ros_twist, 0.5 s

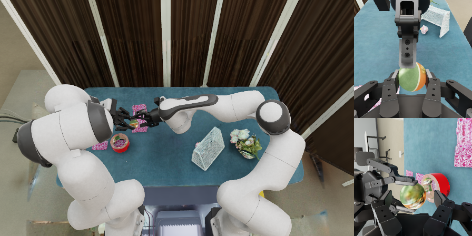R 444 230 179, -5 87 -50, 3 -50 -87, 70. L 437 257 175, 6 -78 -62, -100 -8 1, 39. Camera -152 26 1131, 55 0 -83, 3 -100 3

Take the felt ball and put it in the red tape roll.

right_twist: {linear: {x: 0.004, y: -0.064, z: 0.038}, angular: {x: -0.01, y: 0.00, z: 0.00}}
right_gripper: {position: 0.070}
left_twist: {linear: {x: -0.015, y: 0.076, z: -0.012}, angular: {x: 0.42, y: 0.03, z: 0.00}}
left_gripper: {position: 0.000}
